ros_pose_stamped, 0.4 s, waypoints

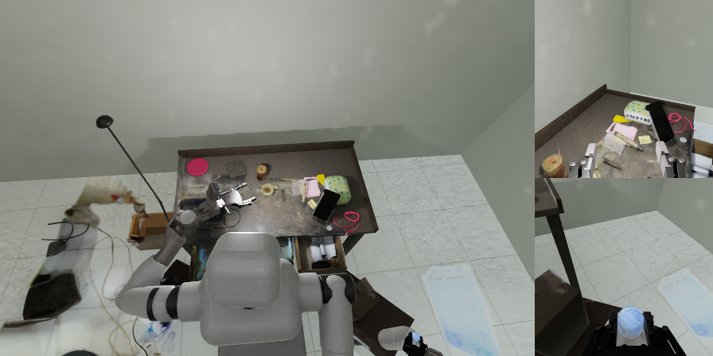R -137 -601 82, 76 -44 -48, -48 -88 4, 30. L 422 3 309, 44 -89 -9, -90 -44 0, 70. Camera -112 -44 1270, 53 -3 -85, -7 -100 -1
right_pose: {position: {x: -0.1371, y: -0.6011, z: 0.0820}, orientation: {x: 0.836, y: -0.204, z: 0.489, w: 0.143}}
right_gripper: {position: 0.0303}
left_pose: {position: {x: 0.4220, y: 0.0028, z: 0.3087}, orientation: {x: 0.627, y: -0.388, z: 0.574, w: 0.356}}
left_gripper: {position: 0.0701}

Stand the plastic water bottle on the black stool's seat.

right_pose: {position: {x: -0.1354, y: -0.6015, z: 0.0735}, orientation: {x: 0.835, y: -0.203, z: 0.490, w: 0.143}}
right_gripper: {position: 0.0142}
left_pose: {position: {x: 0.4219, y: 0.0026, z: 0.3085}, orientation: {x: 0.626, y: -0.388, z: 0.574, w: 0.356}}
left_gripper: {position: 0.0702}
